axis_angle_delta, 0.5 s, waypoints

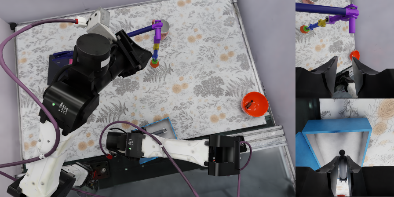R 105 29 56, 2 5 -100, 99 15 3, 14. L 327 -15 396, 63 -60 -49, -11 -70 71, 28. Camera 116 9 883, 18 -3 -98, -18 -98 0

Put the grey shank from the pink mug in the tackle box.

right position: -0.4 -0.3 -3.1; rotation: -0.86 0.34 0.37 3.2; gripper: 0.0
left position: 0.0 0.0 0.0; rotation: 0.63 0.77 0.06 0.1
